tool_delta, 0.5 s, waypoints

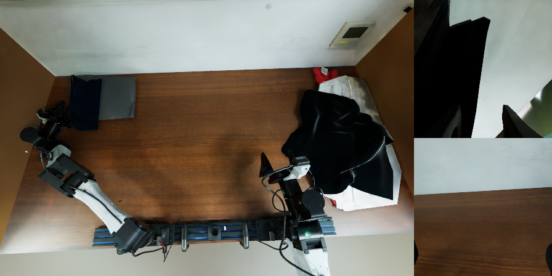R 236 610 180, -19 10 98, 97 14 18, 98. L -631 718 440, 31 -8 95, -22 -98 -1, 33. Camera 795, 0 93 37, 100 0 0

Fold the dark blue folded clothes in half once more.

R500500500 L509514459506506515501
